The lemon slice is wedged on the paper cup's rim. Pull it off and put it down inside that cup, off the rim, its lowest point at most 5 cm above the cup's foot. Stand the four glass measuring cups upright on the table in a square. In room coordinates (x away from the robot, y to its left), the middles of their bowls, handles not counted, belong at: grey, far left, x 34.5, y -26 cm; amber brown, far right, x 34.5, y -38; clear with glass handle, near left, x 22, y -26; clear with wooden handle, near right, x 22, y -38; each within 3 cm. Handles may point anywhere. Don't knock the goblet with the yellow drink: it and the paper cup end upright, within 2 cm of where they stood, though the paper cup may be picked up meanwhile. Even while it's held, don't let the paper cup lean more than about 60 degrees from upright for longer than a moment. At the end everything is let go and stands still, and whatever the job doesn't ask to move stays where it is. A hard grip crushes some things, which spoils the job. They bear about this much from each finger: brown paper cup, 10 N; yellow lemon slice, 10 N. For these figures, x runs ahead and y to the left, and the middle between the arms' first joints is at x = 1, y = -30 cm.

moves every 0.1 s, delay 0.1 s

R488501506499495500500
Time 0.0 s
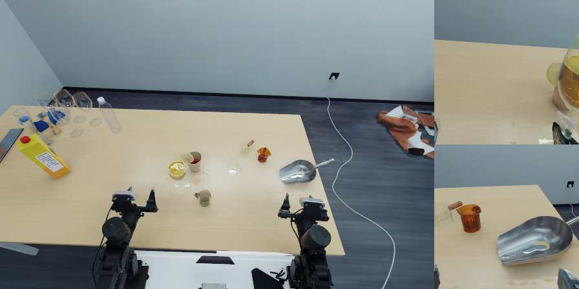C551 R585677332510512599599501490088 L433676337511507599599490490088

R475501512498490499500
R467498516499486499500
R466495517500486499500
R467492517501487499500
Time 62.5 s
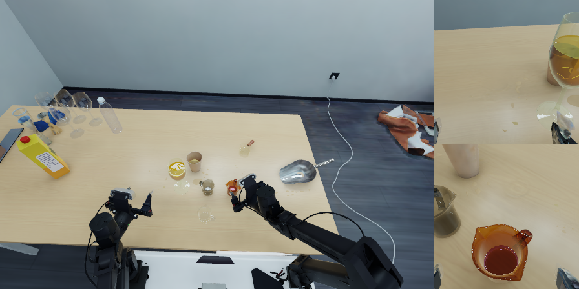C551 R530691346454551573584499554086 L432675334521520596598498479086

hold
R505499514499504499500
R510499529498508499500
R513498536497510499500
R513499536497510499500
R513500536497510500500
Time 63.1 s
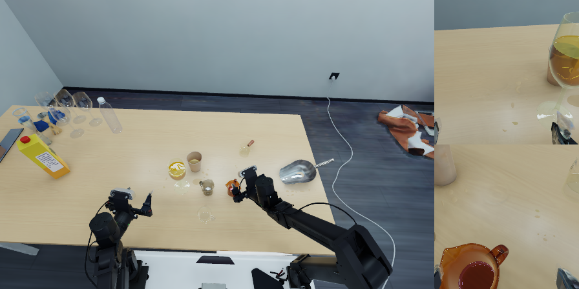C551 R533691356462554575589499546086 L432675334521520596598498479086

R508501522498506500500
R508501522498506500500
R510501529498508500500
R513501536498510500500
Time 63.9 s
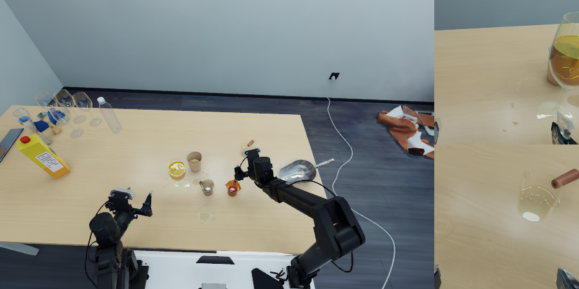C551 R540692378477558578596499529086 L432675334521520596598498479086

R510502523498507500500
R508501519498506500500
R506501515499505500500
R505501512499504500500
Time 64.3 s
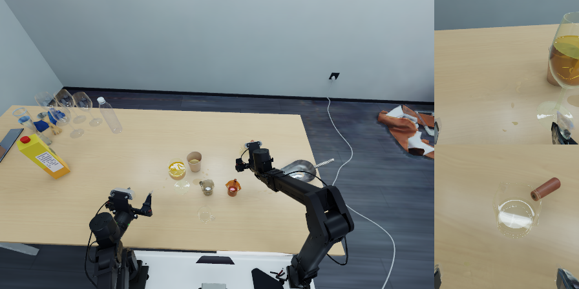C551 R544693387484560578598499521086 L432675334521520596598498479086

R504500510499503500500
R504499509
R504500508500503500500
R504501507
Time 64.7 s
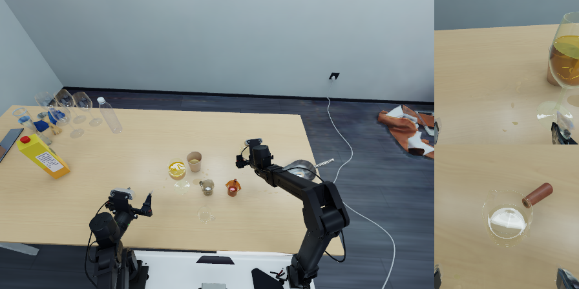C551 R545694391487561578598498518086 L432675334521520596598498479086

R504500507499503500500
R503499507
R502499504
hold
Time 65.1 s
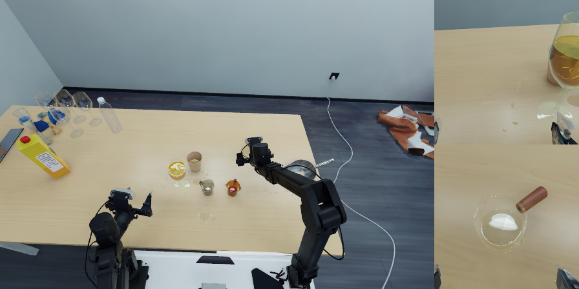C551 R546694393489562578599498515086 L432675334521520596598498479086

hold
hold
hold
hold
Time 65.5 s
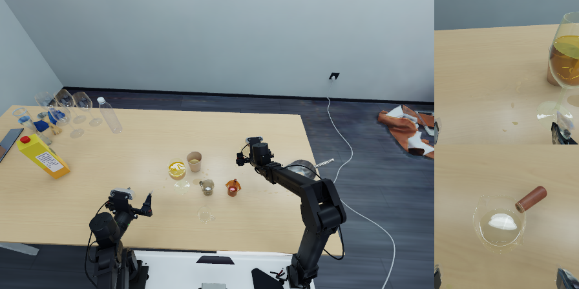C551 R546694393489562578599498515086 L432675334521520596598498479086

hold
R498508510
R495516521
R494522527
R494522529
R495517524
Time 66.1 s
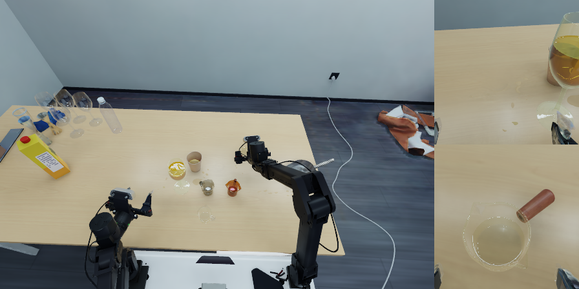C551 R545701401490563577599498514086 L432675334521520596598498479086

R495515520
R495514519
R496511515
R497508511
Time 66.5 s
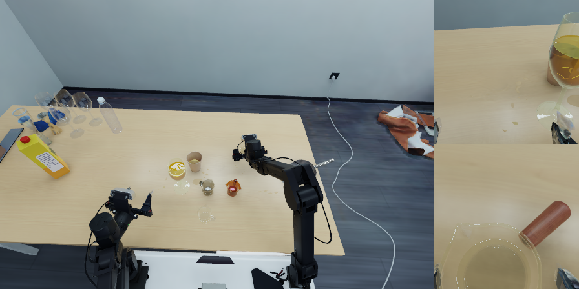C551 R544708409491563577599498513086 L432675334521520596598498479086

R497502507501499501465
R497499503501499501465
R497499501501499501478
R498499500501499500492
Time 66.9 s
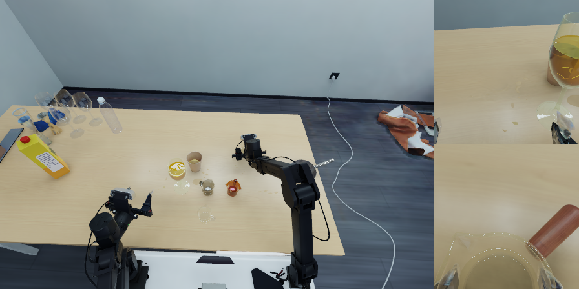C551 R544710411491563578599498513060 L432675334521520596598498479086

R498498501501499500492
R498499501501499500492
R499494500
R499490500
R500482500
R500473501
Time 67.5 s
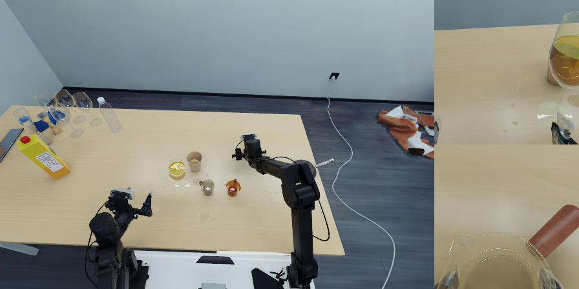C551 R544709410491563577599498513060 L432675334521520596598498479086

R499469502
R499470502
R499481501
R499489501
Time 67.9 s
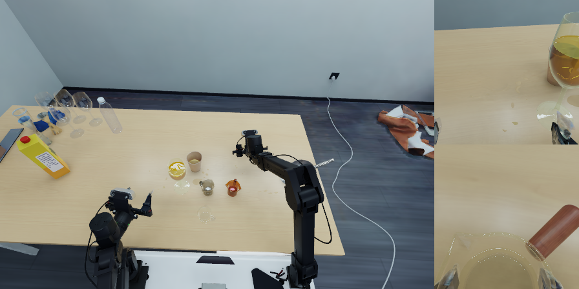C551 R544702411491563577599498513060 L432675334521520596598498479086

R499492501
R499492502
R499491502
R499492502
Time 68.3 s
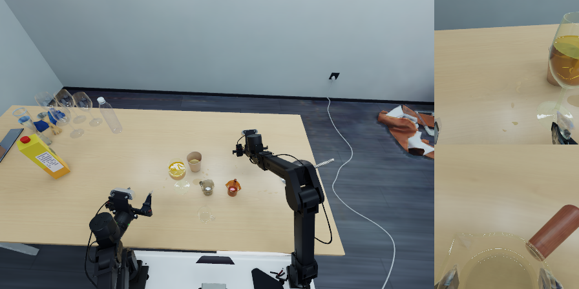C551 R544701411491563577599498513060 L432675334521520596598498479086

R500495501
R500498500
hold
hold
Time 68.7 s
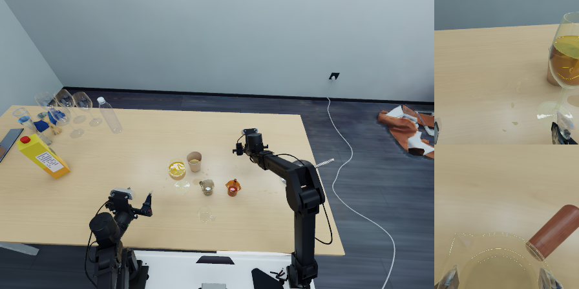C551 R544700411491562578599498513060 L432675334521520596598498479086

hold
R499496486500498500490
R498492472500496500490
R496488465500495500490
R494487465501494501490
R494489464501494501490
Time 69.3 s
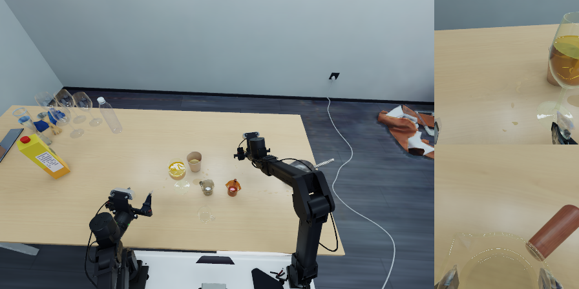C551 R544696401488562577598498517060 L432675334521520596598498479086

R496495478500496500490
R496495478500497500490
R497495470500496500490
R495492463500495500490
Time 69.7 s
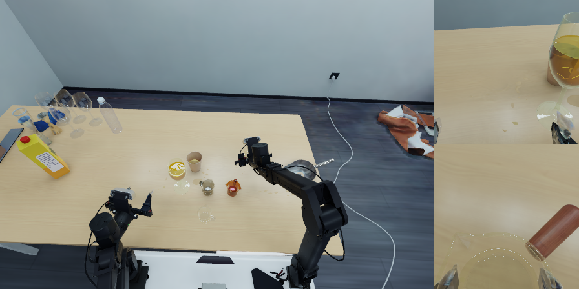C551 R543692390483562577597498522060 L432675334521520596598498479086

R495495477500497500490
R496497476499497500490
R498499468498497500490
R497497462499496500490
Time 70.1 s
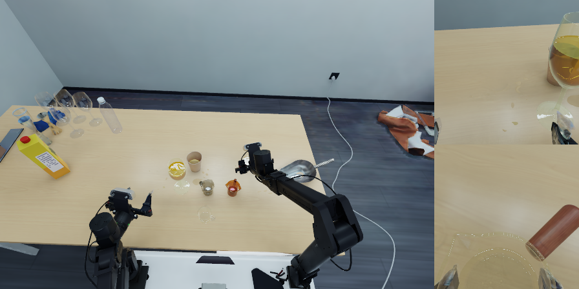C551 R542689381480561577597498526060 L432675334521520596598498479086

R497500476
R498503475498498499490
R498503468498497499490
R497502461498497500490
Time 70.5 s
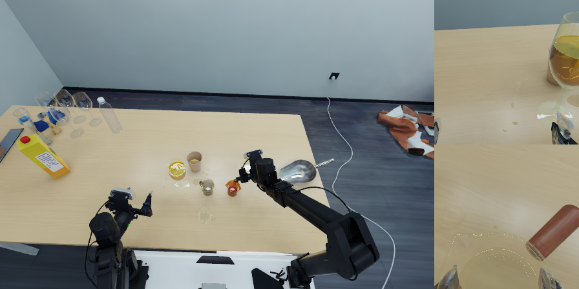C551 R540686368476560576595499531060 L432675334521520596598498479086

R499503476
R499506476498499499490
R499507469498498499490
R497508461498497499490
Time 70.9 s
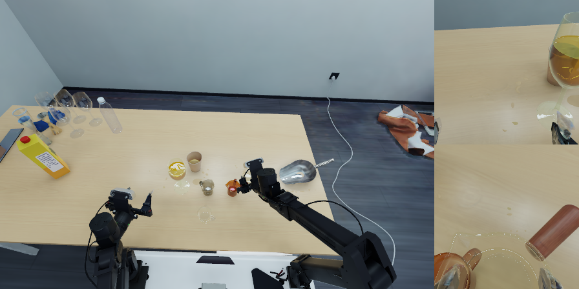C551 R539686356473560575593499535060 L432675334521520596598498479086

R499507475
R498510476498499499490
R496513471499498499490
R494515464498496499490
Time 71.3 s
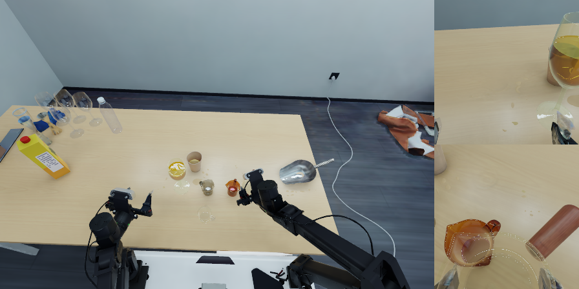C551 R537687345469560574592498540060 L432675334521520596598498479086

R497511477
R495514479498499499490
R491519475499497499490
R487522470499495499490
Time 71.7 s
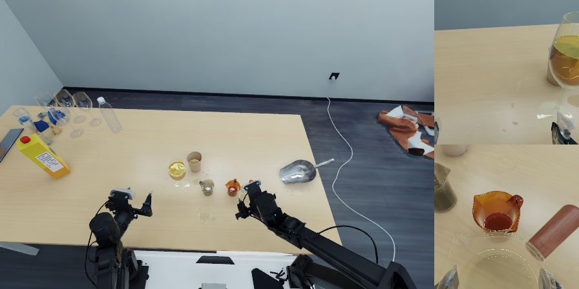C551 R534691334465561571589498545060 L432675334521520596598498479086

R493513483
R490516489500497500490
R485523488500494500490
R481527485499492500490
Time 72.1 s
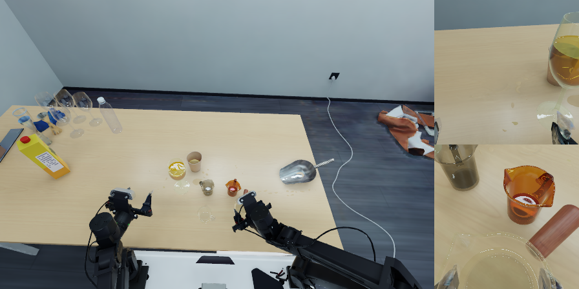C551 R530697327460561569586498552060 L432675334521520596598498479086

R484525491500491501490
R487523496501491501490
R491519498501492501490
R495513500500494501490
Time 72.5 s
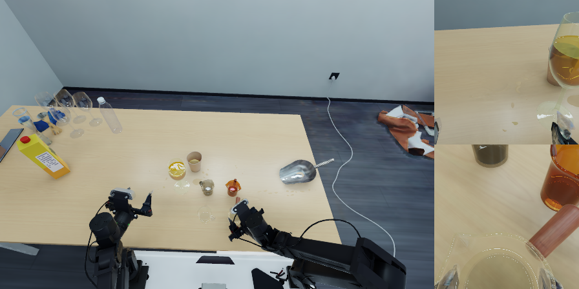C551 R524707323452561563579499561060 L432675334521520596598498479086

R498508501500497500490
R499506500
R500505499500499499528
R501504498499500499528
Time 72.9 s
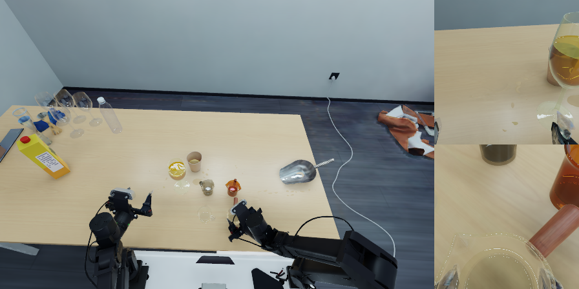C551 R523708323449560562577499564064 L432675334521520596598498479086

R502505498499500499519
R504507497498500498500
R508501492498500498500
R511493488498500498500
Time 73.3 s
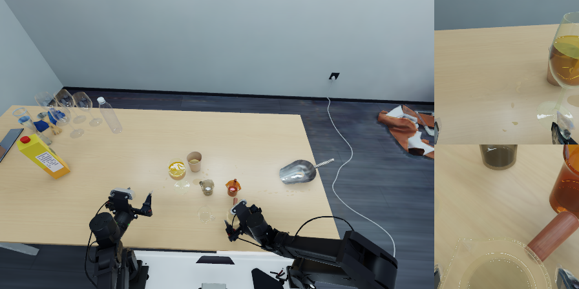C551 R523708323449559562577499564087 L432675334521520596598498479086

R514481484498500498500
R517475482498501497500
R515469485497501496500
R513467489497501496500
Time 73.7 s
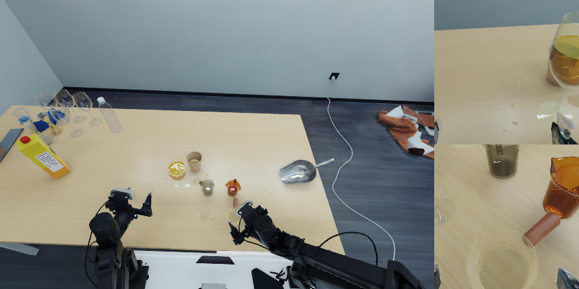C551 R527697319447558562576499565087 L432675334521520596598498479086

R509482493497501496500
R506499496497501497500
R504507498498501497500
R502503499
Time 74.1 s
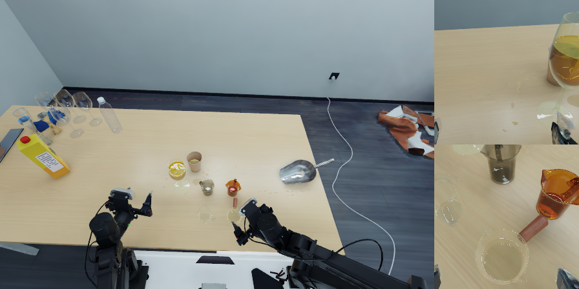C551 R529690317449560562576499565087 L432675334521520596598498479086

R502503499
R502503499
R501502500
hold
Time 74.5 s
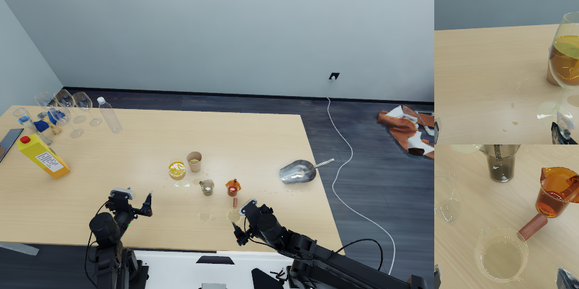C551 R529690316449560562576498564087 L432675334521520596598498479086

hold
hold
hold
hold
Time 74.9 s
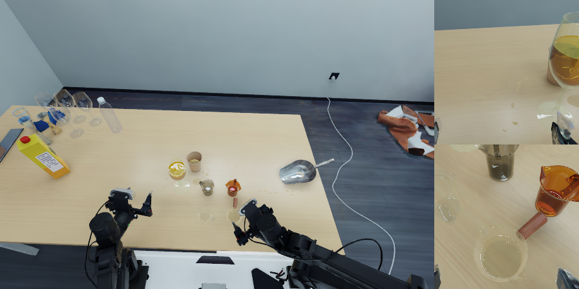C551 R529690316450561562577498564087 L432675334521520596598498479086

hold
hold
hold
hold
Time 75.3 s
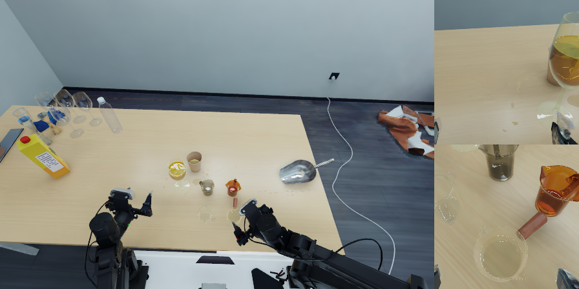C551 R529690316450561562577498564087 L432675334521520596598498479086

hold
hold
hold
hold
